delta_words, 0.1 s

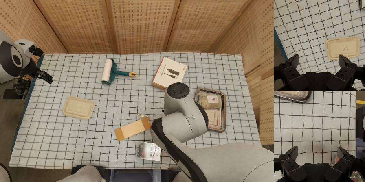R 189 749 113, 17 97 -18, -5 -18 -98, 85. L -446 647 314, 0 100 0, 94 0 -33, 85. Camera 871, 1 93 36, 100 -1 0

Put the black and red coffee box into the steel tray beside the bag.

R left 68 up 9 near 61 tipnear 2 cw 2 tipright 4 open 1 L right 0
